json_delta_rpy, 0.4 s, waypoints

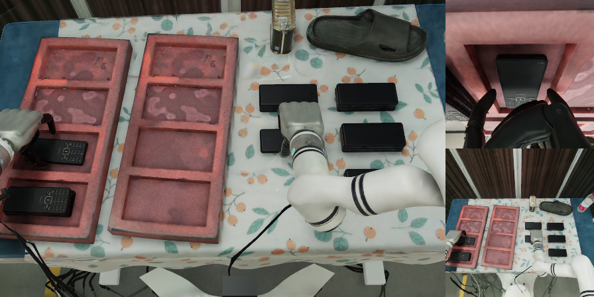R 439 -85 14, 0 53 -85, 100 1 1, 54, tips -36 88 123, -51 132 138, -41 82 79, -53 83 61, -69 81 50. L 408 409 42, -4 -50 -87, 100 -7 0, 68, tips 36 84 124, 57 139 138, 53 77 89, 60 78 64, 75 77 52. Camera 1 -3 890, 43 5 -90, 2 -100 -4

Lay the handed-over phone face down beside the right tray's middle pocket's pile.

{"right": {"position": {"x": -0.1, "y": 0.0, "z": 6.2}, "rotation": {"roll": 2.4, "pitch": 0.0, "yaw": 0.0}, "grip": 0.71, "thumb": {"thumb_x": -0.8, "thumb_y": -1.9, "thumb_z": 1.8}, "index": {"index_x": 0.3, "index_y": 6.2, "index_z": 0.4}}, "left": {"position": {"x": 0.0, "y": -1.6, "z": -14.5}, "rotation": {"roll": -0.3, "pitch": 0.3, "yaw": -0.3}, "grip": 0.40, "thumb": {"thumb_x": -1.3, "thumb_y": 2.4, "thumb_z": -2.4}, "index": {"index_x": 0.2, "index_y": -9.2, "index_z": -0.5}}}
